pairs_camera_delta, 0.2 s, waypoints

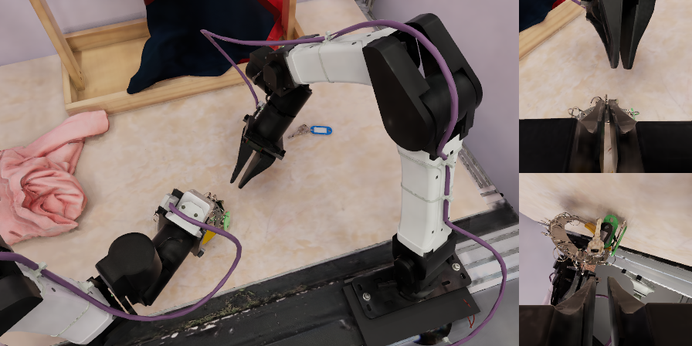R -36 8 740, -53 75 40, 85 49 21, 14. L -89 52 702, 49 -70 52, 85 53 -8, 6. Camera 724, -1 -52 -85

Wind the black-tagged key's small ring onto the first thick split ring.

R: position x=-18 y=+1 z=-5 rotation rx=-10.6 ry=+8.9 rz=+2.5 grip=-1 | L: grip=-6
